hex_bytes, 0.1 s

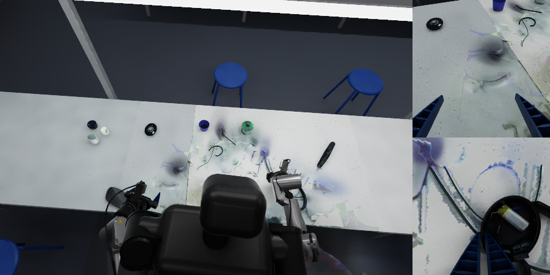R 413 1283 461, 15 91 40, 94 0 -34, 6. L -255 1180 363, 29 57 77, 94 0 -35, 101. Camera 1309, 2 87 49, 100 -2 0

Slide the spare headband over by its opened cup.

800800800800800800FFF800800800800800800000
